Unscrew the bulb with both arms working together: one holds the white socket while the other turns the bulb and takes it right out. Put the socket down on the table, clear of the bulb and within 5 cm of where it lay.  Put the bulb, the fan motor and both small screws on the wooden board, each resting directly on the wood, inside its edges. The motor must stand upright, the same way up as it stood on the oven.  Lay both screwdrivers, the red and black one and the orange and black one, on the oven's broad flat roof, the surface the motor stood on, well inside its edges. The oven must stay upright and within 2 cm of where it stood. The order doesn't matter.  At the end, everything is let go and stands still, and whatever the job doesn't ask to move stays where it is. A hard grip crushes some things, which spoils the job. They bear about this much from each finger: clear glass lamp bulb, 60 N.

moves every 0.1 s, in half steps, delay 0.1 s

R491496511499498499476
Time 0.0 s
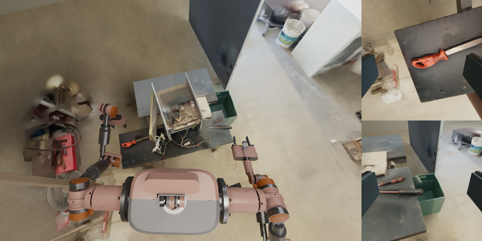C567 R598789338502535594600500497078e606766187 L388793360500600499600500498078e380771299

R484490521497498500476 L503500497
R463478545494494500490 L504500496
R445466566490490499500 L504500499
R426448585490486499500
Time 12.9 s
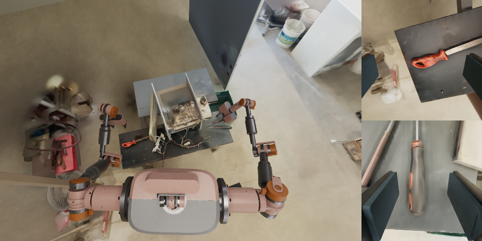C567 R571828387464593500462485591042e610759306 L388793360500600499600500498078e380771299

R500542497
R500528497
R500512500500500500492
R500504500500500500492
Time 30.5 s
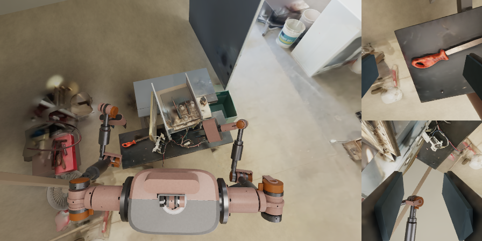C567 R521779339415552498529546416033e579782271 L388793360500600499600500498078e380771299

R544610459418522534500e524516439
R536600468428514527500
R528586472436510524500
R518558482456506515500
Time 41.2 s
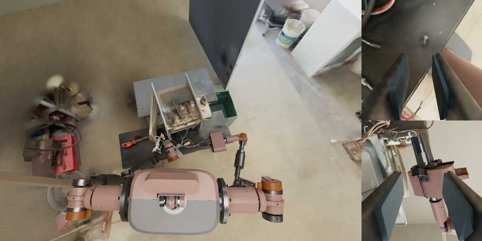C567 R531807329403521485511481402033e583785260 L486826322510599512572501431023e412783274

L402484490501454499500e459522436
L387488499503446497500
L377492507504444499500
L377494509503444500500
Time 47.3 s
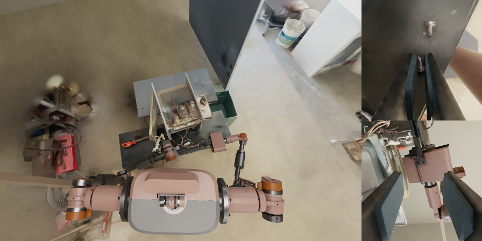C567 R531807329403521485511481402033e583785260 L484838323511599508556500417007e407783276

hold
hold
hold
L500500500500500500514
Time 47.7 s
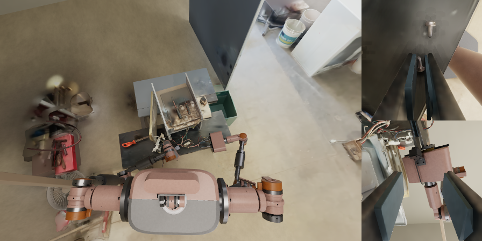C567 R531807329403521485511481402033e583785260 L484838323511599508557500417007e407783275

L500500500500500500514
L500502500500500500506
hold
hold
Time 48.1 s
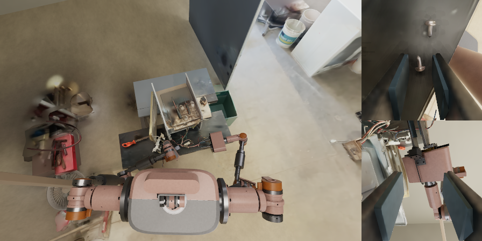C567 R531807329403521485511481402033e583785260 L484839323511599508557500417020e407783275

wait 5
L500488500
L500478500
L508462506504504496500
L516452510510508493500
L535446521518512487516e507502493
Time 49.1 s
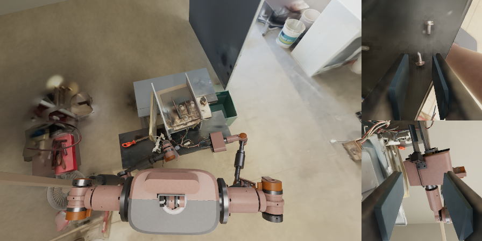C567 R531807329403521485511481402033e583785260 L484834322513599509555500417020e408783275

L554444531526516483516e511502492
L562454537524516482505
L566464538524518482500
L562482543524516485500
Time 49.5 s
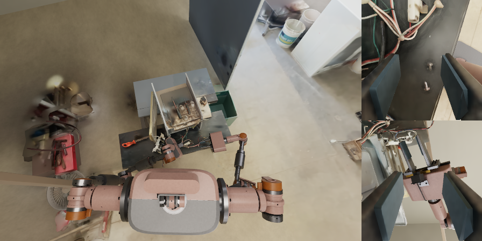C567 R531807329403521485511481402033e583785260 L495824329525594523546509412037e409783275

L558498544523514486500e509502492
L544516538518512487500e504506479
L532524533516510487500
L517530517509506494500
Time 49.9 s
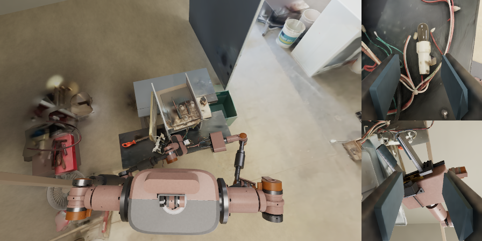C567 R531807329403521485511481402033e583785260 L507823338538586534538519409037e409783275

L507530510e509504480
L504516504e513504482
L503504500
hold
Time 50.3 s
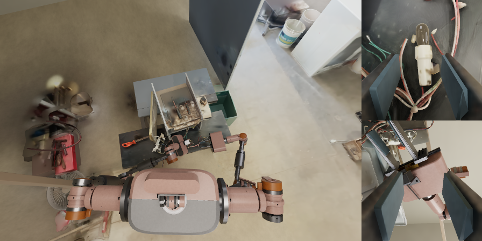C567 R531807329403521485511481402033e583785260 L508828340540585535536520409037e409784273

hold
L503508503
L506518506500496500500
L510534510500494500500
L514546514500492500500
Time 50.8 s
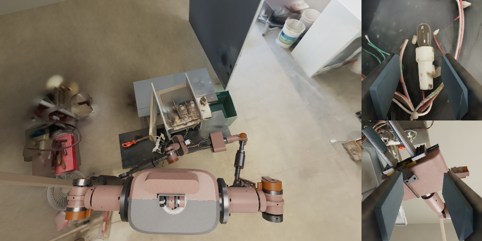C567 R531807329403521485511481402033e583785260 L509831341539585536538521410037e410784272

L510540510e520500486
L506526503e513500487
L501512501500500500491
L500504500500500500491
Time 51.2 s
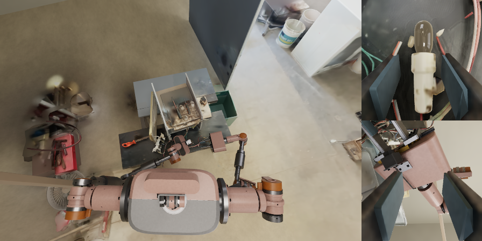C567 R531807329403521485511481402033e583785260 L511837343539585537541521411034e413784270

L500502500500500500482
L499502501501500501482
L499500501501500501486
L500500500500500500486
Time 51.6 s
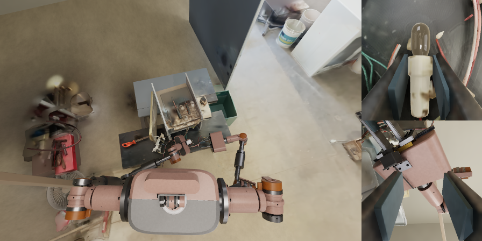C567 R531807329403521485511481402033e583785260 L511837343539584537541521411021e414784270

L500500500500500500491
L500500500500500500491
L500500500500500500491
hold
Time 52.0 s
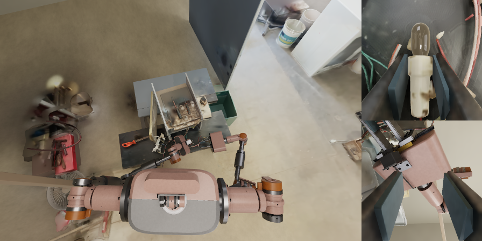C567 R531807329403521485511481402033e583785260 L511837343539584537541521411021e414784270

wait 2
L501488499
L501476499
L513474490500504497490
L526474480501506496490
L544478459501510493490
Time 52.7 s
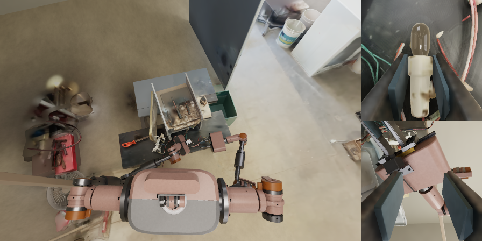C567 R531807329403521485511481402033e583785260 L511834342538585537540521411021e414784270

L558480445503514492490
L548476446503514492490
L531472455503512492490e506506466
L504460467503510492490e493508467
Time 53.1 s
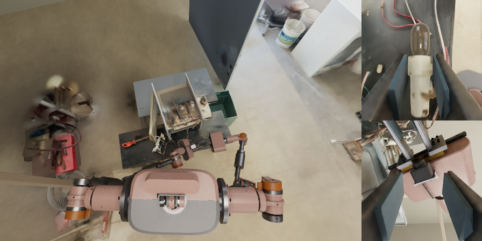C567 R531807329403521485511481402033e583785260 L521830332546582534532520408021e415784267

L487452473500508492490
L465436484501512490490
L445424490504516487490
L445432496503514489490e443508494
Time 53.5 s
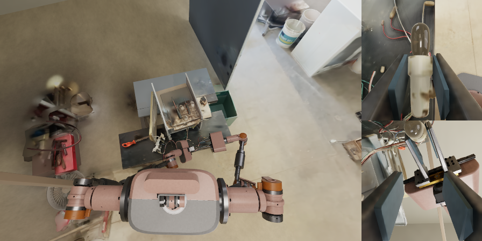C567 R531807329403521485511481402033e583785260 L518819327555578531526520405021e410786263

L452446500503512492490e460506491
L484480501501506493490
L508508500500504494490
L510514499
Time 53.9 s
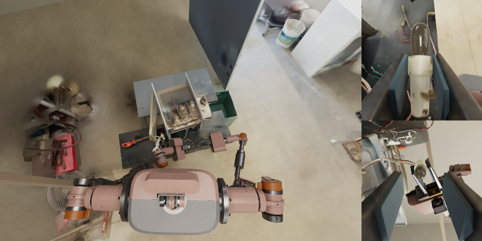C567 R531807329403521485511481402033e583785260 L511810327561573529520521404021e402787263

L503504500
hold
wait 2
R484504499497502500500
R472508497493504499500
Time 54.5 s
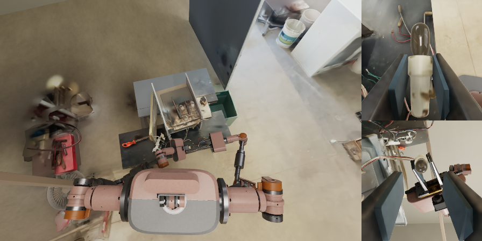C567 R531807329403521486510481402033e583785260 L512812327562573528519521404021e402787263

R449512494490504499500
R429516491486504500500
R441512491492504500500
R462506493e494502486
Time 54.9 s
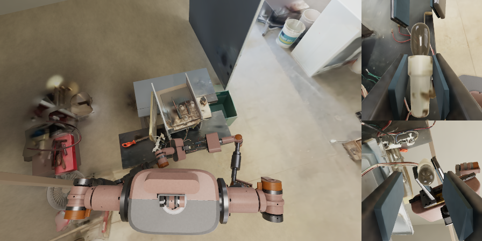C567 R521810328403521488507474404033e578785258 L512812327562573528519521404021e402787263

R482504496500500500495e507502493
R494502497500498500495
R500500500500500500490
R500500500500500500490
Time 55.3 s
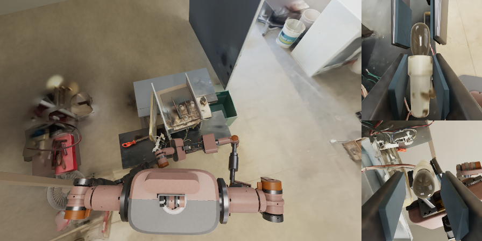C567 R517810327403521487507473404027e577786256 L512812327562573528519521404021e402787263

R500500500500500500490
R500500500500500500490
R500500500500500500491
R500500500500500500492
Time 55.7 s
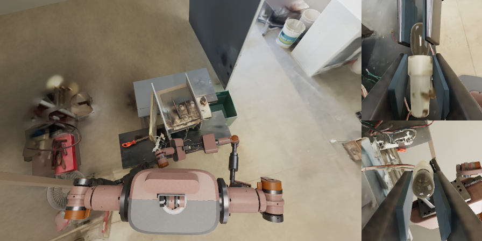C567 R517810327403521487507473404016e577786256 L512812327562573528519521404021e402787263

R500500500500500500495
R500500500500500500495
R500500500500500500505
hold
